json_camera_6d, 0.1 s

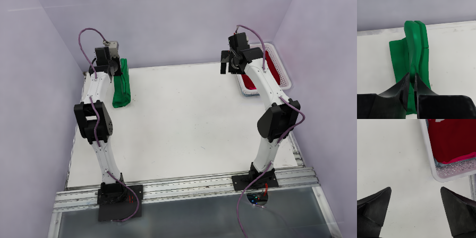R 269 -225 948, 19 -20 96, 98 5 -19, 89. L -313 -257 1054, 1 -42 91, 100 -2 -2, 9. Camera 964, -1 -48 -88
{"right": {"position": [0.269, -0.225, 0.948], "rotation": [0.013, -0.978, -0.207, 0.981, 0.052, -0.186], "gripper": 0.089}, "left": {"position": [-0.313, -0.257, 1.054], "rotation": [-0.025, -0.907, -0.420, 1.000, -0.019, -0.019], "gripper": 0.009}}

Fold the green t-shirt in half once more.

{"right": {"position": [0.269, -0.225, 0.948], "rotation": [0.013, -0.978, -0.208, 0.981, 0.052, -0.186], "gripper": 0.089}, "left": {"position": [-0.355, -0.258, 1.068], "rotation": [0.003, -0.900, -0.436, 0.999, 0.021, -0.036], "gripper": 0.000}}
